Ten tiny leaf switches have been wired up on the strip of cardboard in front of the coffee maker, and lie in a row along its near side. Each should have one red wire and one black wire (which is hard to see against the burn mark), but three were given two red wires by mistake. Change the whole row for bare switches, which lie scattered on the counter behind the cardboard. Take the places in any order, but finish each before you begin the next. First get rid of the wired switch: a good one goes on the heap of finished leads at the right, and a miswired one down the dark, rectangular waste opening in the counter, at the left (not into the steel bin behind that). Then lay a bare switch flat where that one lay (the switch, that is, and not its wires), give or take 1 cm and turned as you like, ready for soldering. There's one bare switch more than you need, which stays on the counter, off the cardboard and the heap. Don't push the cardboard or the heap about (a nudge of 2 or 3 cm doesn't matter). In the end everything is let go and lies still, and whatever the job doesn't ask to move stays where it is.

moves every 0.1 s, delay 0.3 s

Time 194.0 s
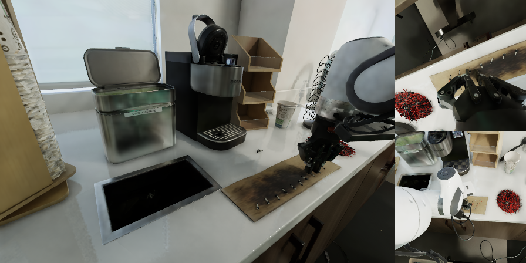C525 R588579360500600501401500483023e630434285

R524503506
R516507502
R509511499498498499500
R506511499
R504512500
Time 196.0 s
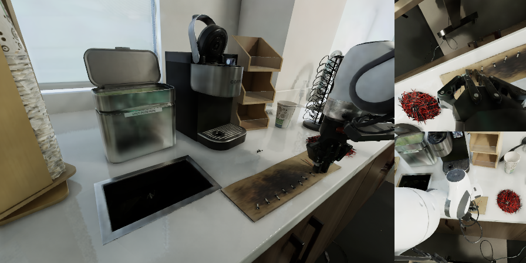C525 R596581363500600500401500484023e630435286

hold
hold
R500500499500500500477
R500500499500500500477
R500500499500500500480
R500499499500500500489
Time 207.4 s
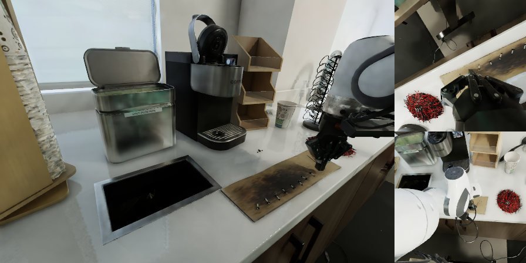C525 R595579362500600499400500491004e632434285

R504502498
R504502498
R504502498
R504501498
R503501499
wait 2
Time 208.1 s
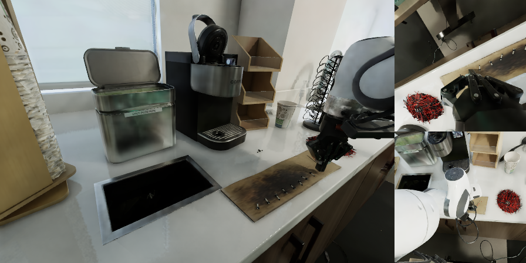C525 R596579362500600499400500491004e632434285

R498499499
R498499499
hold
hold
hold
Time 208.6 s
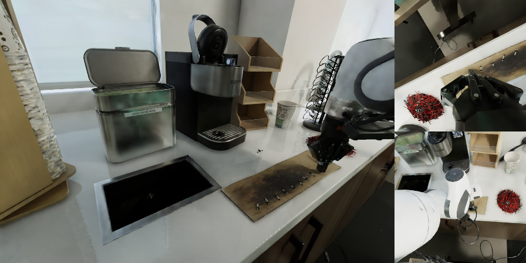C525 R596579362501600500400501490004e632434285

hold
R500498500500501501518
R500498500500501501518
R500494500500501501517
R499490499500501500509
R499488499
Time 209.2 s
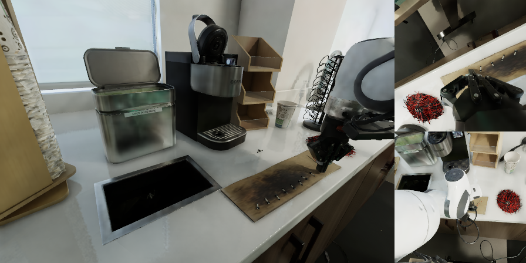C525 R596579362501600500400501490014e633434285

R501487498
R507490502
R514493507
R521497514
R526500519
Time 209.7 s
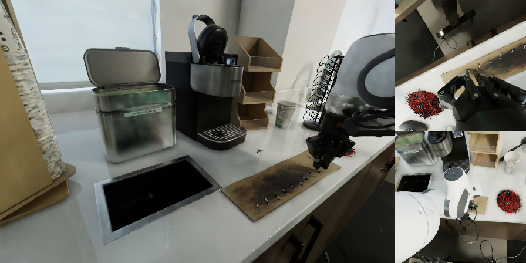C525 R596577363500600502400500491023e634434283

R521505517497499499500
R515510512497498499500
R507513507497498499500
R503514506497498498500
R502512507
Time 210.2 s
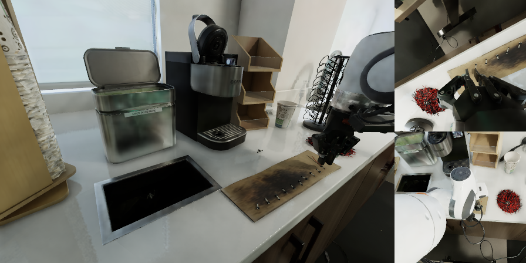C525 R602576367499600502400499492023e635434284

R500510508
R499508508
R499507507
R498506506
R498505506
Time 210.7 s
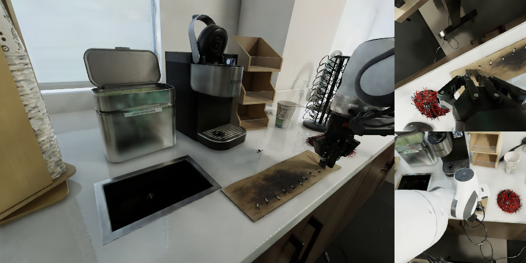C525 R604579367500600500400500491023e633435286

R498504506
R498504506
R498504506
R498503504
R499502502
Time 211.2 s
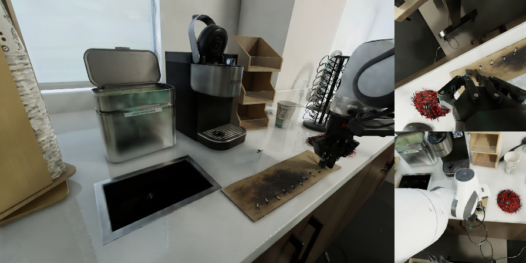C525 R603580367500600500400500491023e632435287

hold
hold
R501499499
R501498499
R501498499
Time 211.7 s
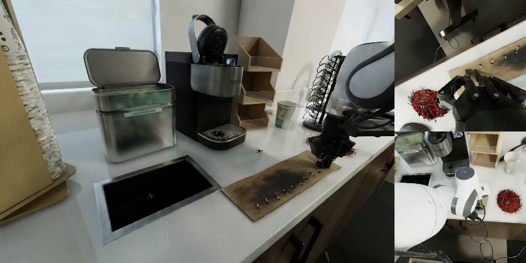C525 R603581369501600499400501490023e630435289

R501498499
R500498499
R499498498
R499498498
R499498498
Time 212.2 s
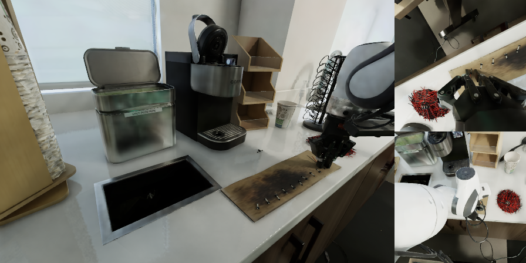C525 R603581369501600499400501490023e630435289

R500498499
R500498498
R500499498
R500500498
R501500498
R501501497
R501501497
R501501498
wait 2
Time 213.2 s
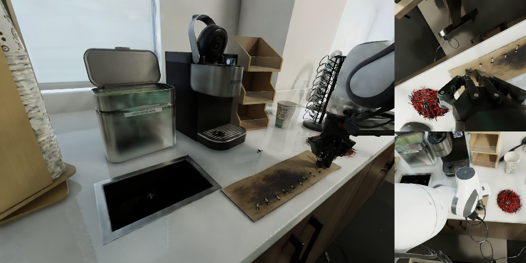C525 R603581369500600499400500490023e630435288

hold
R500500500500500500477
R500500500500500500477
R500500500500500500480
R500500500500500500489
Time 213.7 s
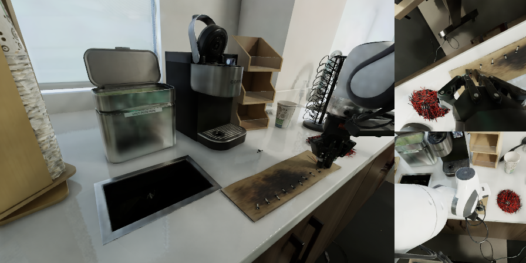C525 R603581368500600499400500490020e630435288

R500495500
R500491500
R501478501500500500495
R503466502
R511460511
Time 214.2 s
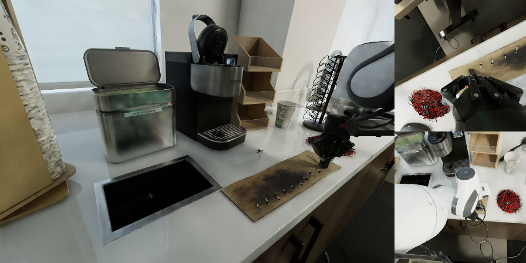C525 R603580368500600499400500490004e632435287

R518457519
R531467534
R542478545
R554490557
R560498565
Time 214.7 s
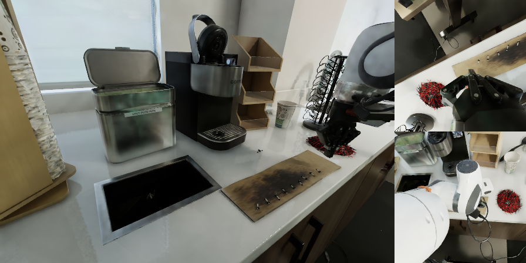C525 R606568372498600500400498490004e637434283

R557506566499500497495
R552511564499500496495
R539518553498499495495
R529523543498499495495
R517522530498499495495
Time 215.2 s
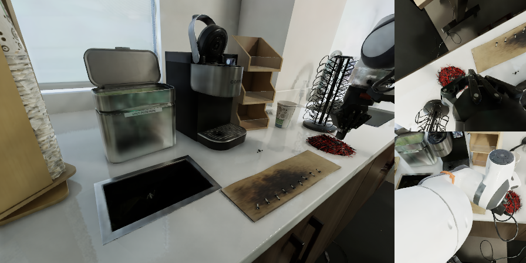C525 R626563390495600502400496492004e636435288

R509520521498499495495
R504514515499499496495
R501509512499499497495
R500506511
R500504510
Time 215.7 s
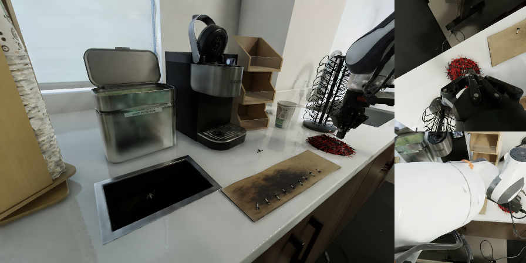C525 R634569398498600500400498492004e629439298

R500504510
R500504509
R500505508
R500504505
R499503503
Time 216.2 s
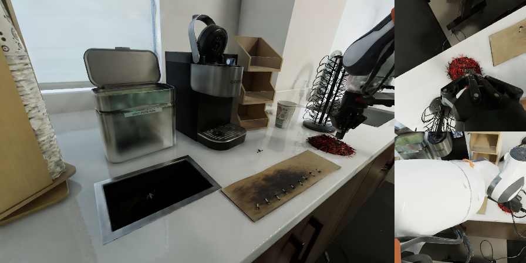C525 R634569399499600500400499491004e627440300

hold
hold
R500498499
R500498498
R500498498
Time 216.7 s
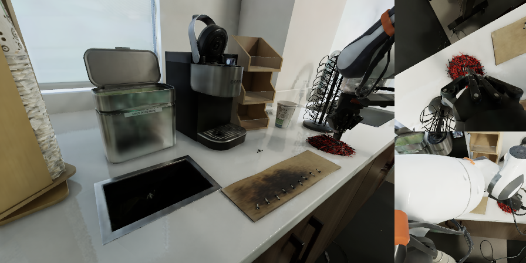C525 R634571401501600499400501491004e625441302

R500498498
R500498498
R500498498
R500498498
R500498498
R500498498
R500499498
R500499498
R501500498
R501501498
R501501498
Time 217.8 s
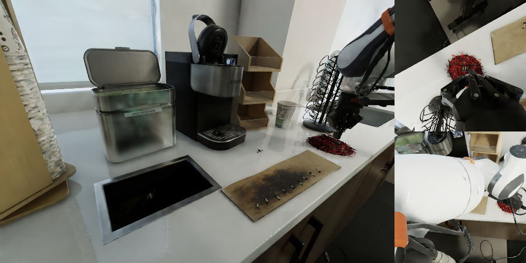C525 R634570401500600499400500491004e626441302

hold
hold
hold
hold
R500500501501500500518
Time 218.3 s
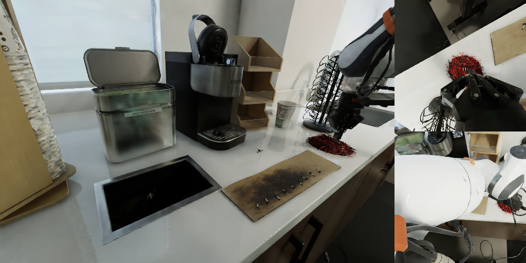C525 R634570400500600499400500491004e626440302

R500500501501500500518
R500496501501500500518
R500493501501500500509
R493493500501502500500
R487495498500504499500
R470497495500509499516
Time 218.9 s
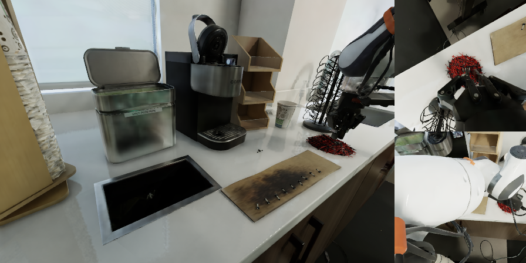C525 R634569401500600499400500491023e626440301

R455499492499514499516
R435500489499520498513
R422500487499524498500
R413500485499527498500
R411501485500529498500
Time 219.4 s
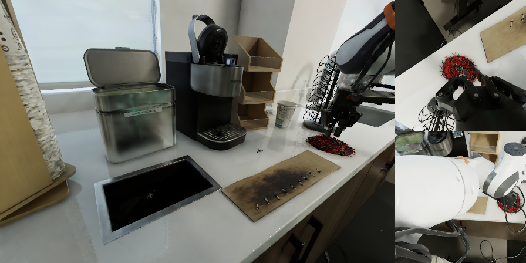C525 R623568399498600500400498502039e625439299

R412501485500530498500
R413502488500531498500
R414506492501530498500
R415512494501530497500
R425522498500527497500
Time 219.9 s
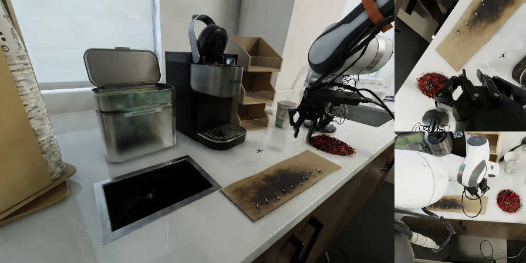C525 R589568392498600499406498535039e618440296

R433531500500524497500
R451535505500518497500
R465536508501514497500
R479530510501509498500
R487524510501506499500
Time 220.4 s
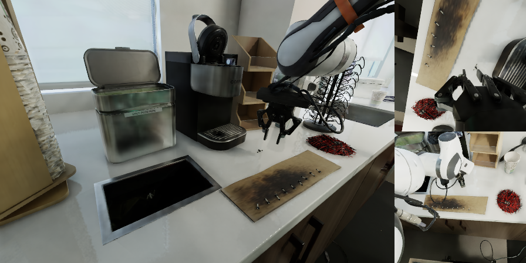C525 R562571387498600499421499561039e609442296

R491516509501504499500
R492511508501503499500
R492508507
R492508507
R493508506
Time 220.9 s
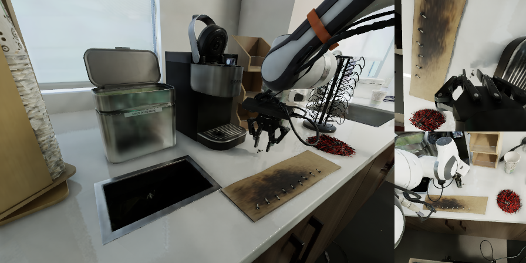C525 R559577387500600499424500565039e603446299

R493509506
R494508505
R495507504
R497504503
R499501502
